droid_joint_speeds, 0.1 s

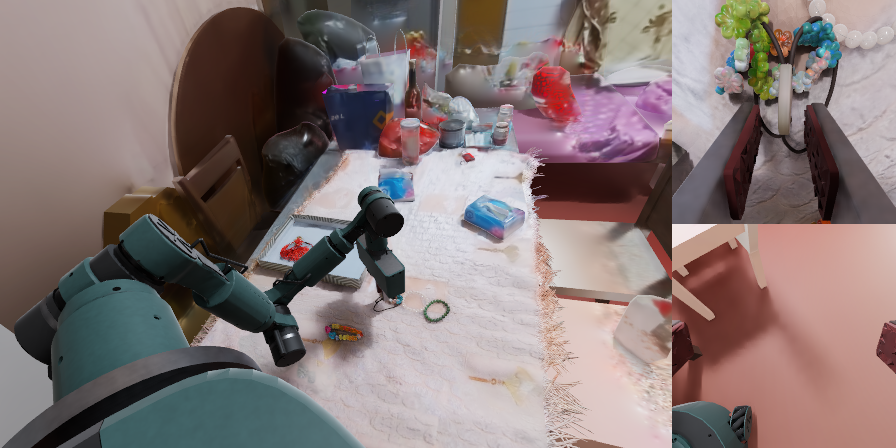R joints 68 -84 70 132 -19 -61 -157, 353 -413 39, 64 1 -77, -1 -100 -3, 86. L joints -117 -82 108 -110 -15 121 -7, 522 425 38, 1 0 -100, -28 -96 0, 19. Base. Head 52 42. Camera 189 40 668, 42 67 -62, 76 -63 -16

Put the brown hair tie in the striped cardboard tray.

[0.00, 0.00, 0.00, 0.00, 0.00, 0.00, 0.00, 0.00, 0.05, 0.01, 0.00, 0.01, 0.02, -0.07, 0.01, 0.87, 0.000, 0.000, 0.00, 0.00, 0.00]
